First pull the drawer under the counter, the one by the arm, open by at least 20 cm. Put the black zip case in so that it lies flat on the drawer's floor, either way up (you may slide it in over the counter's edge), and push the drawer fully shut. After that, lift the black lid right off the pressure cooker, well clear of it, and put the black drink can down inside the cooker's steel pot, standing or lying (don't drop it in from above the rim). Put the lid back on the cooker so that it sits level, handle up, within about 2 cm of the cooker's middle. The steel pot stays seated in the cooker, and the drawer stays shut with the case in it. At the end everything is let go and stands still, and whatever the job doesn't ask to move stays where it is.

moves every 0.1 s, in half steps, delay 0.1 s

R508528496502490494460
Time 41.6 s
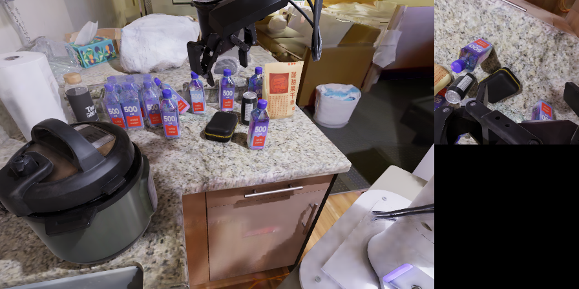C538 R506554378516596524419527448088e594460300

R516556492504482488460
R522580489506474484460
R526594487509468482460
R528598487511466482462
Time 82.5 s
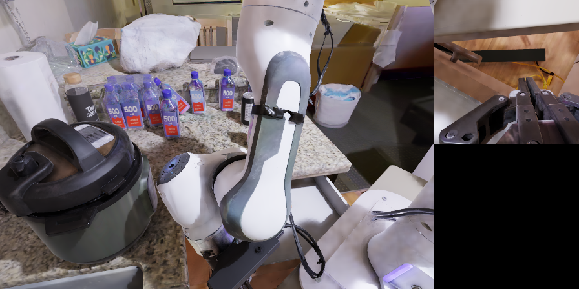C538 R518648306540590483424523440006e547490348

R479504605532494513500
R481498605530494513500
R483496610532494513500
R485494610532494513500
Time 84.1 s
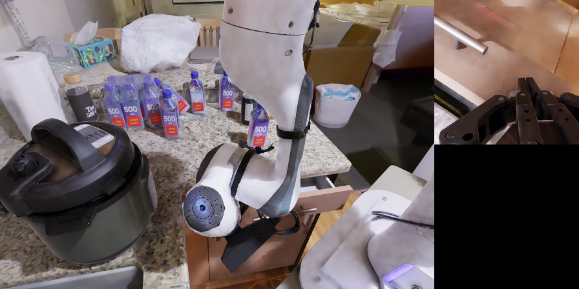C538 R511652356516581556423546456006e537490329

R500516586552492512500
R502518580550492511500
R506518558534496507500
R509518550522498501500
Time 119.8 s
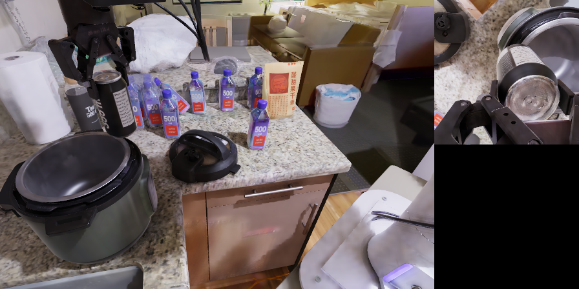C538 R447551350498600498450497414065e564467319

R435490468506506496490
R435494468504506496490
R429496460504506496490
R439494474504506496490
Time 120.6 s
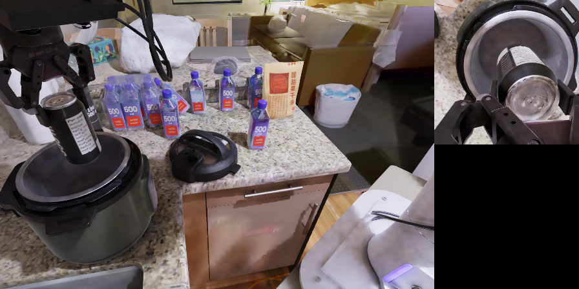C538 R435557334500600497450498414065e553473319

R462580511506506500490
R469582519506506500490
R479586523506506500490
R485582522506506500490
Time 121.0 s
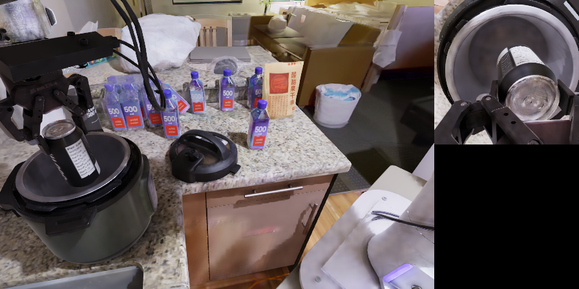C538 R432570333500600497450498414065e549476320

R487572522506506502490
R487556522506506502490
R489542522506506502490
R489532524506506502490
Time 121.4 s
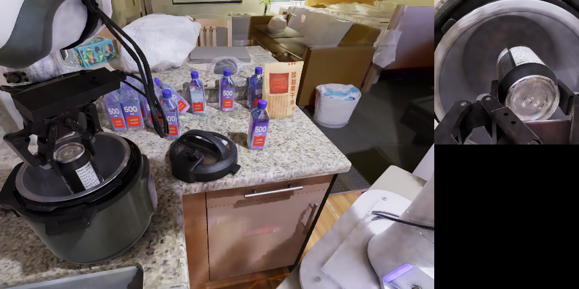C538 R432581333500600497450498414065e546479321

R489524524506506502490
R489518524506506502490
R487516524506506502490
R487514524506506500490
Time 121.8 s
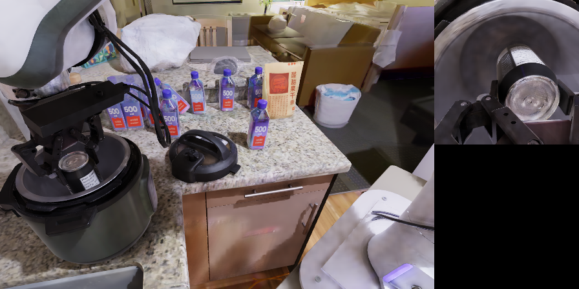C538 R432586333500600497450498414065e545480321

R487512526506506500490
R487514524506506502490
R485514524506506502490
R487510524506506502490
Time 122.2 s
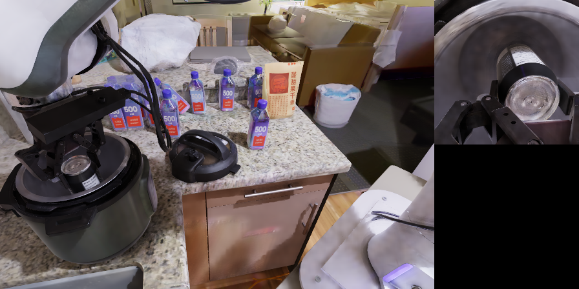C538 R432588333500600497450498414065e544480321

R489504524506506500490
R487498524506506502490
R487496524506506502490
R487494524506506502490
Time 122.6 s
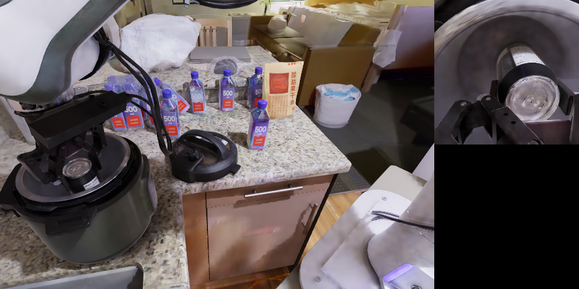C538 R432589333500600498450498414065e544481322

R489496524506506500490
R489496520504504500490
R490496514
R490496508
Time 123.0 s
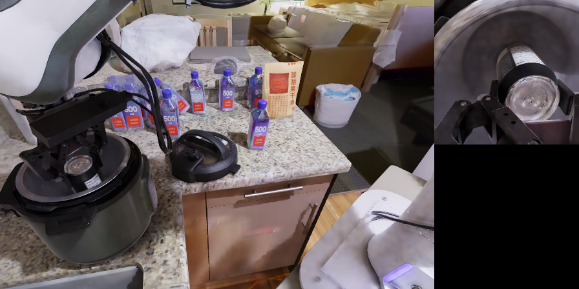C538 R432589335500600500448500415065e543481322

R492498502
R496500498
R500502496
R502502496
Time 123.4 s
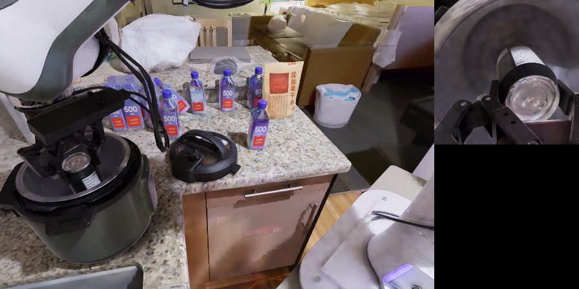C538 R430589336499600500447500415065e543481322

R504500498
R504498500
R504498502
R504498502
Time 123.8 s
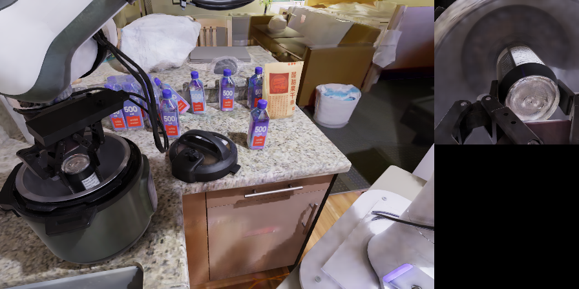C538 R430589336500600500448500415065e543482323

hold
hold
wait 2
R502496498500500500520
R502496498500500500520
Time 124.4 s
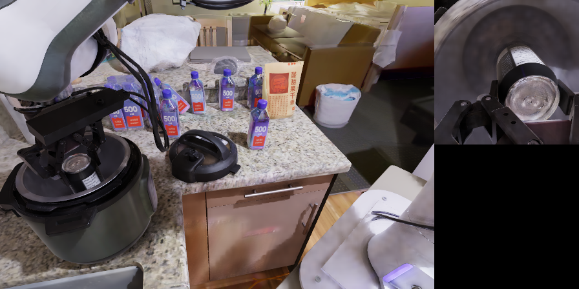C538 R430589336500600500447500415065e543482323

R502492498500500500520
R504492498500500500514
R506452498500500500505
R510414498
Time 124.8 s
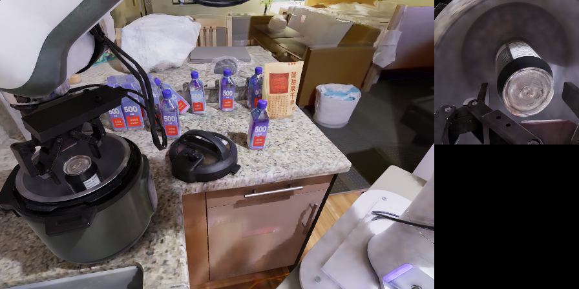C538 R429586336499600500447500415085e544481322

R526386515
R541376529500500502500
R561414548
R574456558500498504500
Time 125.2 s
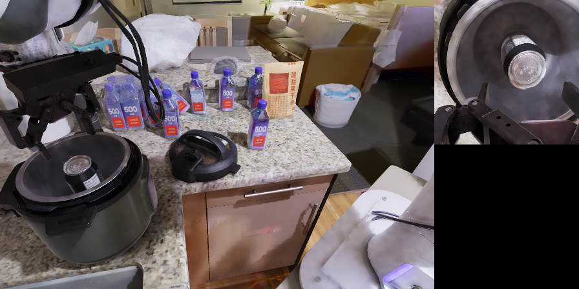C538 R431568340498600502446501416085e549477322

R584496560
R588518559498498504500
R586524557496498508500
R584522556496498510500
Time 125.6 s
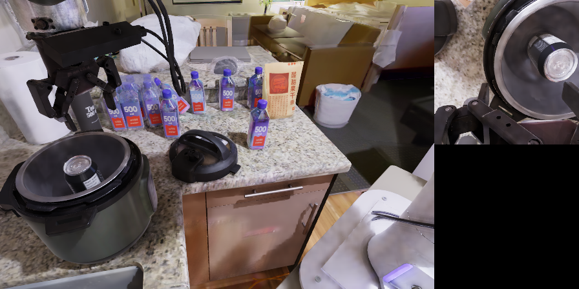C538 R441566351498600504446502416085e557472323

R586518557496496512500
R586514559498498512500
R586512559498498512500
R586514559498498512500
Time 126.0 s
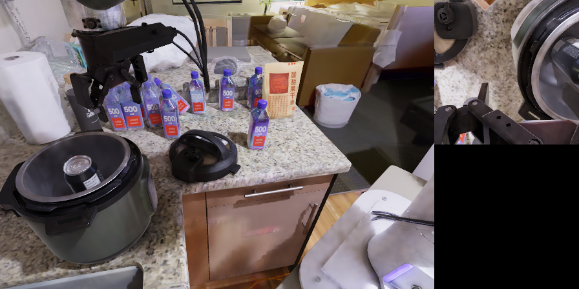C538 R451567362495600504447501415085e564468323

R584516558498498512500
R582520558500498512500
R580528556500498512500
R578536554498498512500
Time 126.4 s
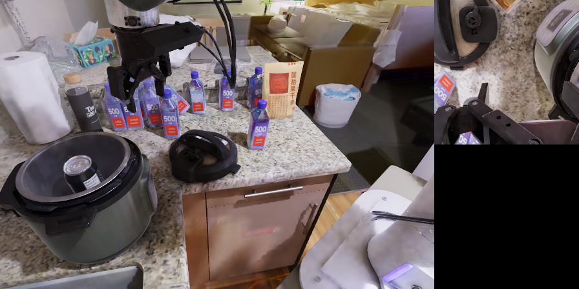C538 R462568373492600506447501415085e570465322

R579542552498498510500
R575552550498498508500
R573558548498498508500
R569564544498498508500
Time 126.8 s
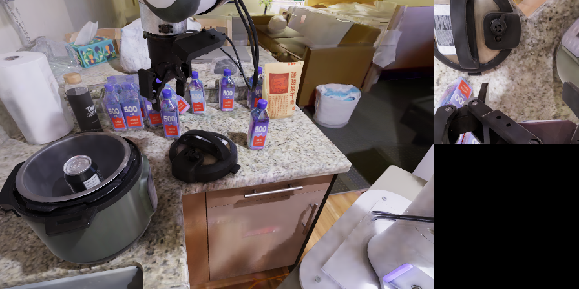C538 R472574382491599506447500415085e574464323

R567566542498500508500
R565568542498500508500
R559566540498500508500
R543554529498500506500
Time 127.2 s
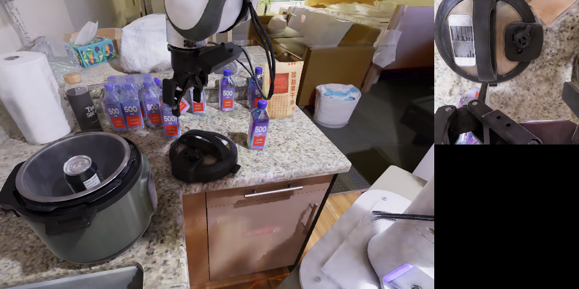C538 R481582389491599505447500415085e574464324

R535550527498500506500
R527546523498500506500
R525544523498498508500
R523542521498500506500
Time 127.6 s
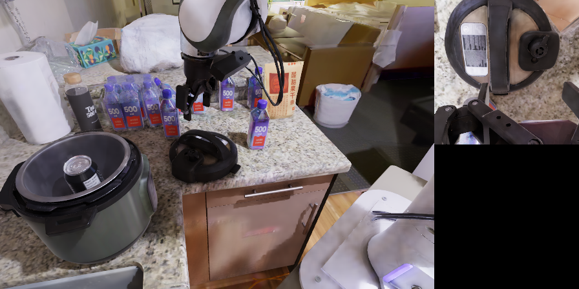C538 R486587393491599505447499415085e574465326

R521538519498500506500
R518532517498500506500
R516530514500500506500
R514528514500500506500
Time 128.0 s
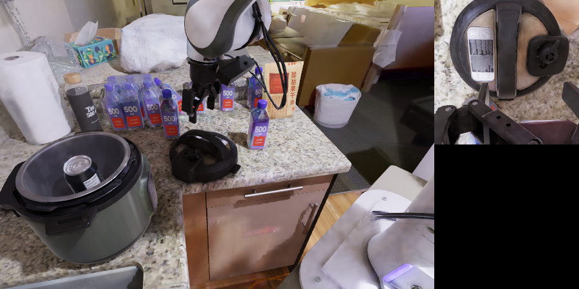C538 R489590395491599504447499415085e574465327

R516528512500500506500
R516528512500500506500
R514524510500500506500
R510520508500500506500
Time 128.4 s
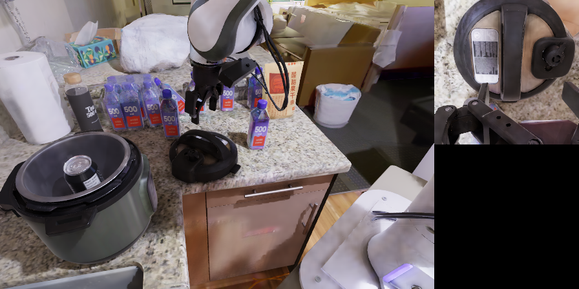C538 R490592396491599505448499415085e573466328

R506518504500500506500
R504516502500500506500
R504516502498500506500
R504516502498500506500
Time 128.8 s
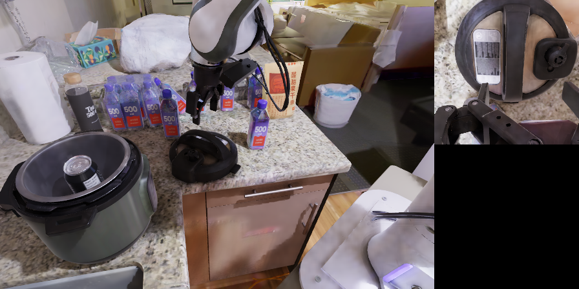C538 R490593397490599505448499415085e573466329

R506514502
R504510502
R502504500
hold
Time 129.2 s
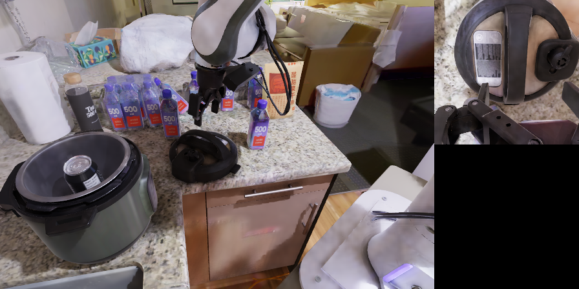C538 R491595397488599504448497415085e573466329

R496496496
R496496496
R498496498
hold
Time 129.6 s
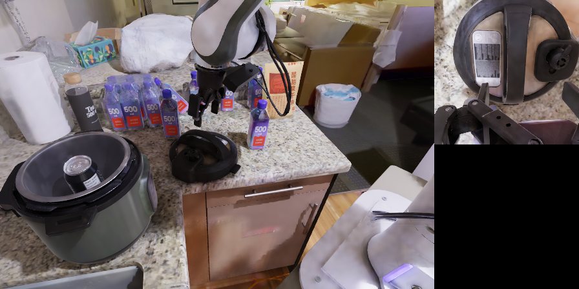C538 R491595397488599504448497415085e573466329

hold
hold
hold
hold
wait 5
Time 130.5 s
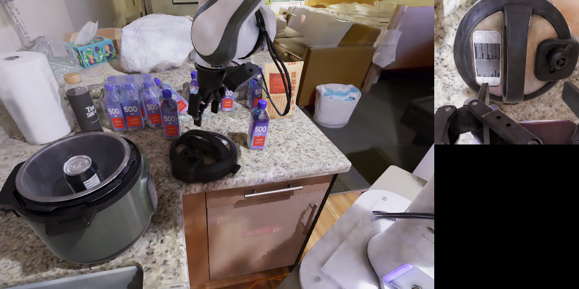C538 R491594397488599504448497415085e573466329

hold
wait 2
R496530504500500500473
R492552506500500500473
R490568510500500500475
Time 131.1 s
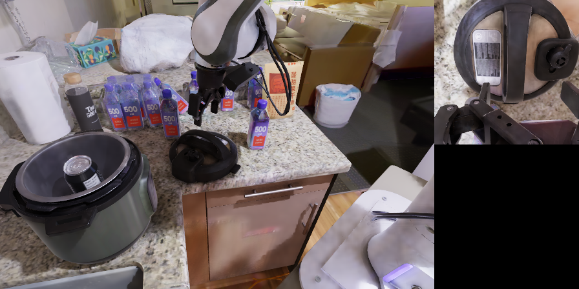C538 R491595397488599504448497415073e572466330

R486576512500500500485
R486562512500500500495
R486554510
R486544510
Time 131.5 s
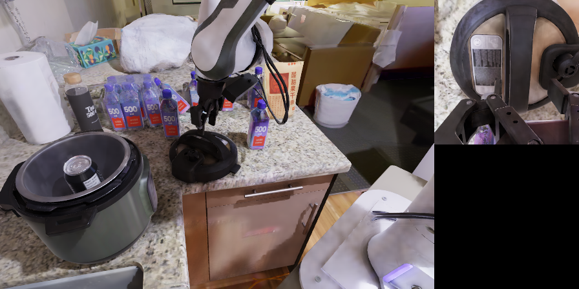C538 R491603398489599503448497415057e569468333

R486540510
R488536508
R488536508
R488534508
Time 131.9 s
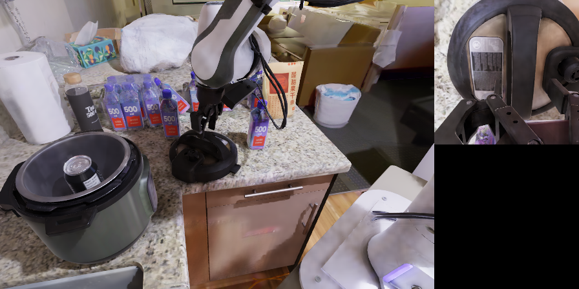C538 R491607398489599504447497415057e567470335

R488534508
R488534506
R488528506
R488522506
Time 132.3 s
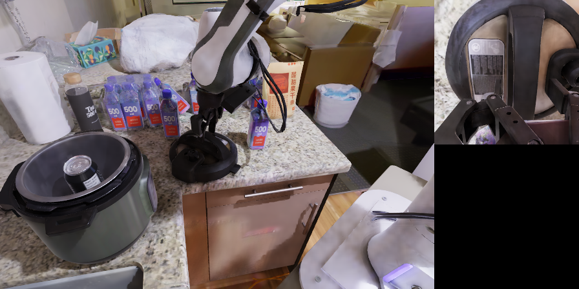C538 R491610398489599504447497415057e565471336

R488518506
R488514506
R490512504
R492510502
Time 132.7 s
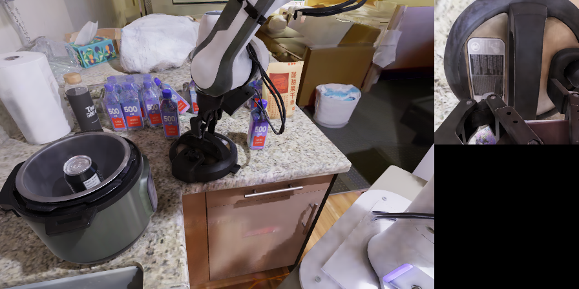C538 R490611399488599504447497415057e564472337

R496506502
hold
hold
R504496502
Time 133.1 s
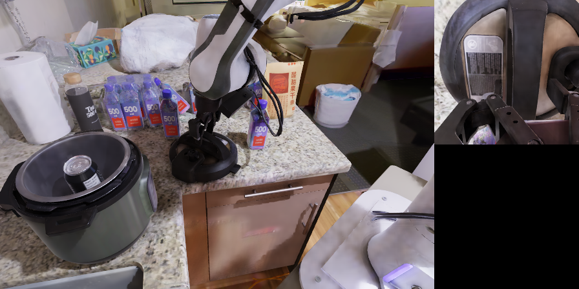C538 R489612399488599504448497415057e563473338

R504496500
R504498500
R502498498
R502498498
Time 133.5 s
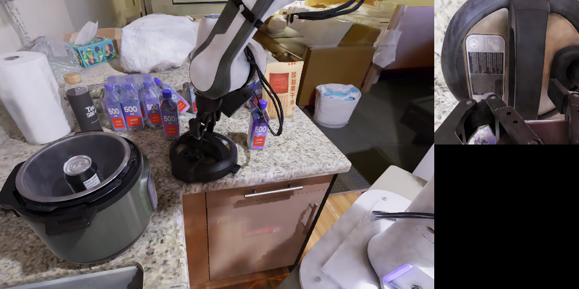C538 R489612399488599504448497415057e563473338

R502498496
R502498498
R502498498
R502498498
R502498498
R502498498
R502498498
R502498498
R502498498
R502498498
R502498498
R502498498500500500460
R502498498500500500460
R502498498500500500460
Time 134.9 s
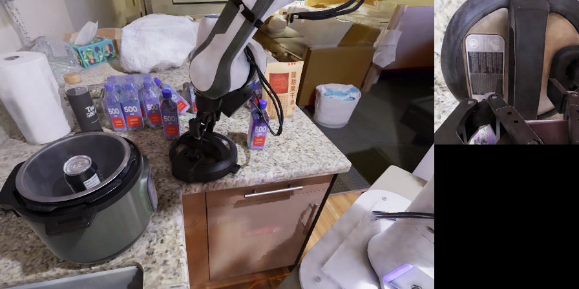C538 R489612399488599504448497415045e563473338

R502498498500500500460
R502500498500500500465
R504500498500500500469
R504500498500500500469
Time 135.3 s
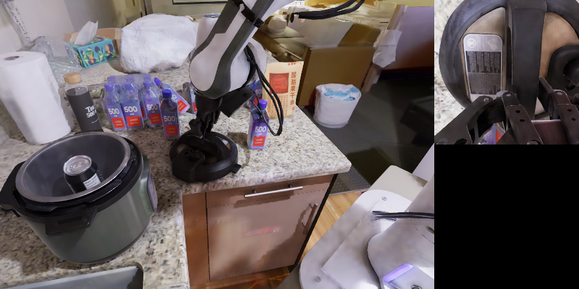C538 R489612399488599504448497415031e564473338

R504500498500500500469
hold
hold
hold
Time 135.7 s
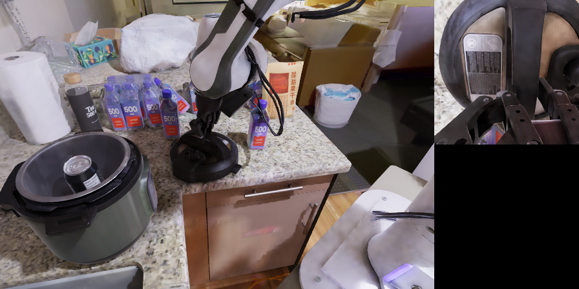C538 R489612399488599504448497415031e564472337

hold
R500454502
R498408502502500498490
R498362502
R494324504
R494350506
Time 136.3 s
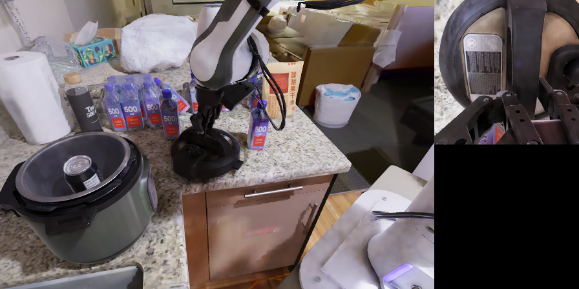C538 R490602398489599503448497414031e569469333

R494348508
R496350510504502496490
R490342508504504496490
R484328508506504496490
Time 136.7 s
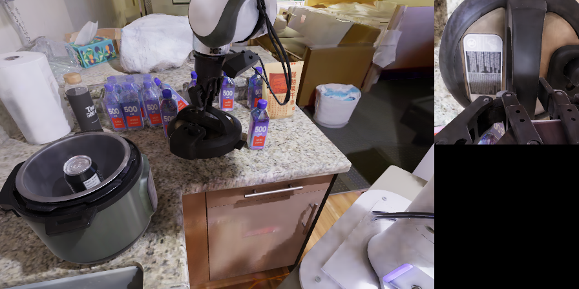C538 R490583397489599502449496414031e577464325

R464326491506504496490
R449332475506504496490
R433366462506504496490
R423398456506504496490
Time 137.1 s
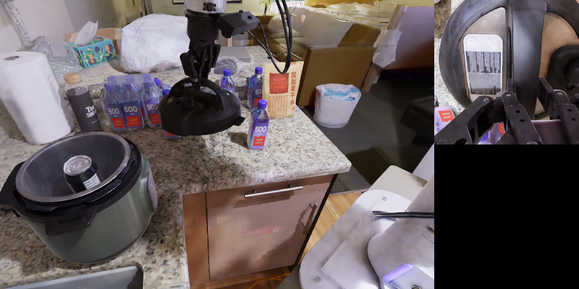C538 R486561392489599503449497414031e582462319

R419426454506504496490
R437450474506504496490
R437458474506504496490
R431460474506504496490
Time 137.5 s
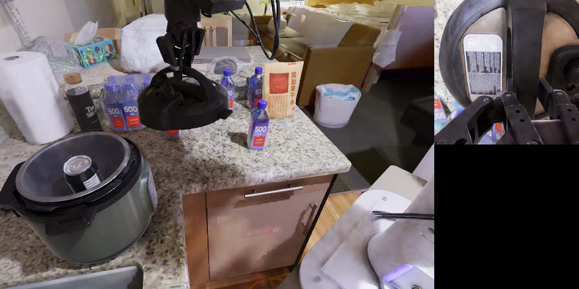C538 R478554383489599503449497414031e582461316

R419458468504506498490
R427462478504504498490
R423466474504504498490
R421470470506504498490
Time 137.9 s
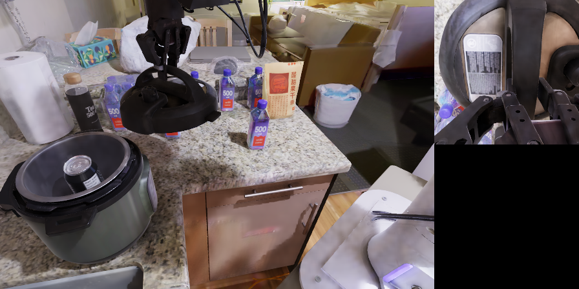C538 R470552375489599503449497414031e580462316

R415472462506506498490
R427474472506506498490
R423476468504506498490
R421476466504504498490
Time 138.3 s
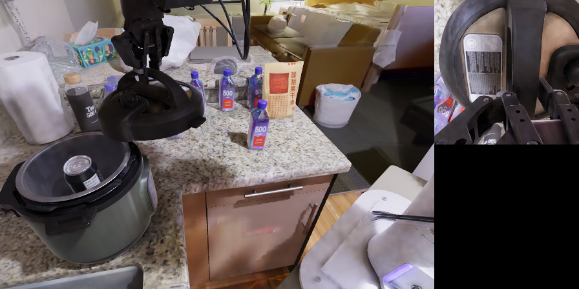C538 R462551367490599503449497414031e577462317

R413478459506504498490
R425478472506504498490
R421478468506506498490
R419478464504506498490
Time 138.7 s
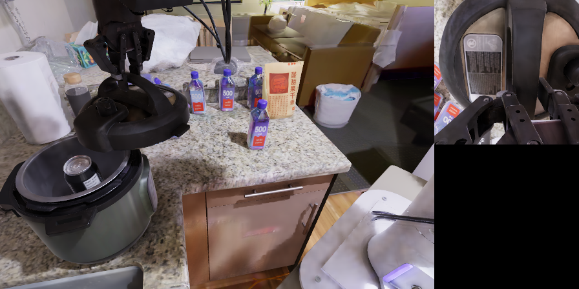C538 R454551359490599503450498414031e573464318

R411478457504506498490
R423480470506506500490
R421480466506506500490
R419480464506506500490
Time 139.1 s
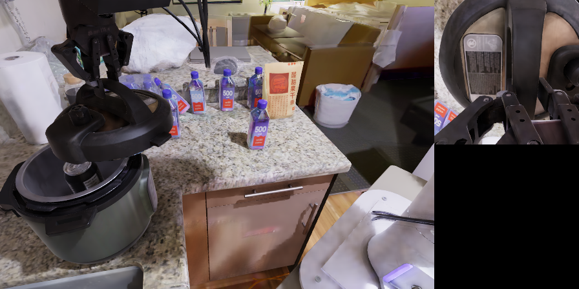C538 R447550350490599503450498414031e568466319

R411480455506506500490
R423480468504506500490
R421482466504506500490
R419482468504506500490
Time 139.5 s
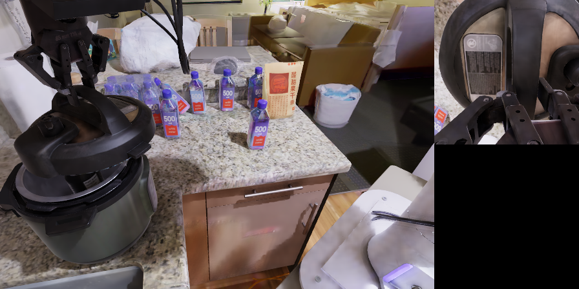C538 R439550342490599503450498414031e563468319

R419490468506506500490
R417498464506506500490
R431514476506506500490
R446528490506506500490
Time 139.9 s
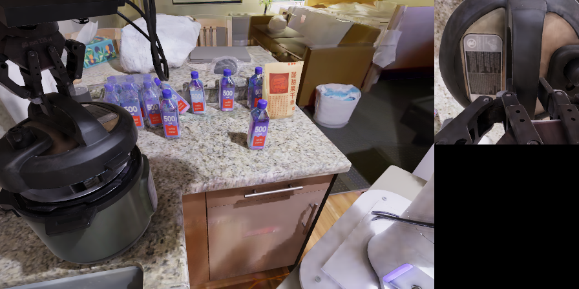C538 R432551335490599503450498414031e557471320

R460536507506506500490
R466534515506506502490
R465524517506506504490
R472518515506506504490
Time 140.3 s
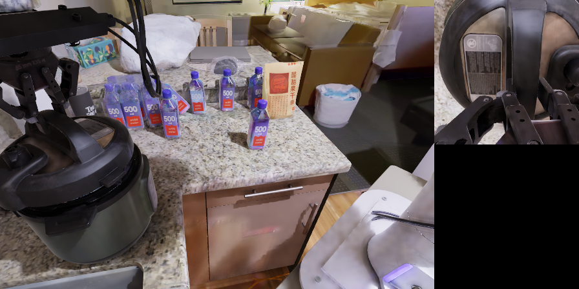C538 R430558333493600503450499414031e554473321

R480512515506506504490
R488512514506506504490
R492510512506506504490
R494512510506506502490
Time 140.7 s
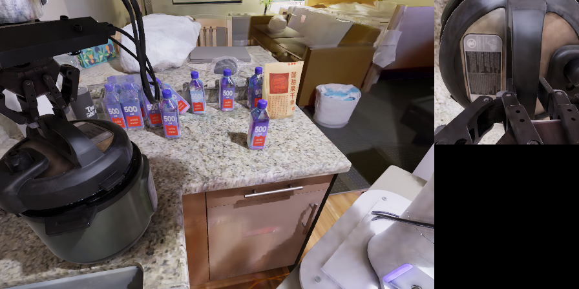C538 R429560335492600503450499414031e553474321

R496514504504506502490
R498516500504506502490
R500516500504506502490
R498512500504506502490
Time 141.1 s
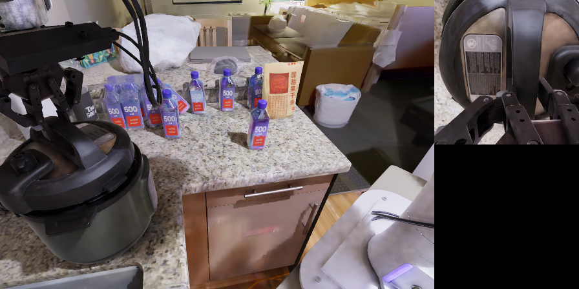C538 R429562335491600504450499414031e553474321

R500508500504506502490
R500508500504506502490
R500506502504506500490
R502506502504506500490
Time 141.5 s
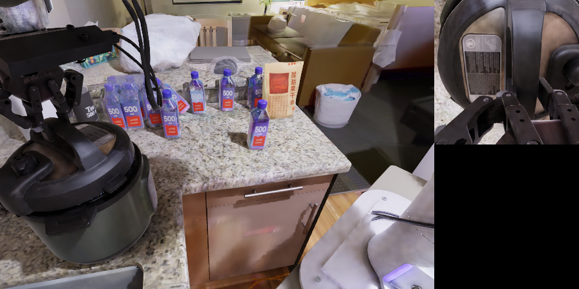C538 R429562335491599504450498414031e553474321

R502506502504506500490
R502506502504506500490
R502504502
R504504502
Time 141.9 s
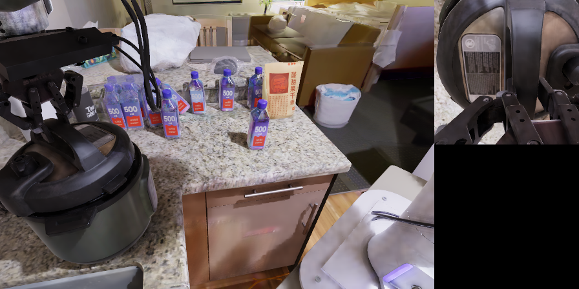C538 R429563335490599505448499415031e553474321

R504502502
R504502502502500498539
R504500502502500498539
R504498502502498498539
